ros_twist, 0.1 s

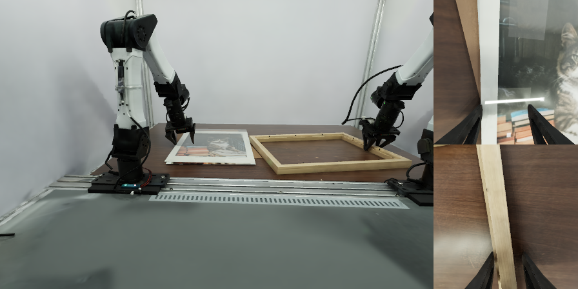R 313 -415 16, 30 2 -95, 6 -100 -1, 42. L 327 317 20, 30 -15 -94, 3 -99 16, 70. Camera -560 130 303, 95 6 -31, 6 -100 0

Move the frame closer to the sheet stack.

right_twist: {linear: {x: -0.001, y: 0.005, z: -0.001}, angular: {x: 0.03, y: 0.01, z: -0.01}}
right_gripper: {position: 0.042}
left_twist: {linear: {x: 0.000, y: 0.000, z: 0.000}, angular: {x: 0.00, y: 0.00, z: 0.00}}
left_gripper: {position: 0.070}
